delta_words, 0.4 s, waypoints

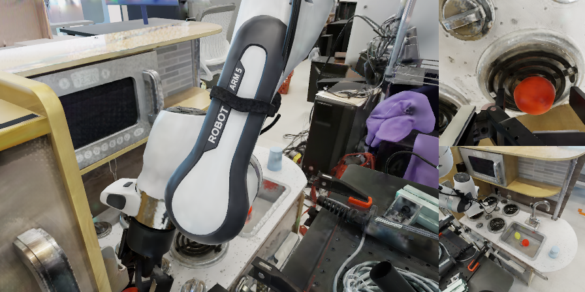R -147 483 334, -28 93 -22, 57 -2 -82, 72. Camera 524, 0 48 88, 100 0 0

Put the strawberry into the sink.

R left 7 down 9 away 1 tipaway 1 tipleft 1 close 53
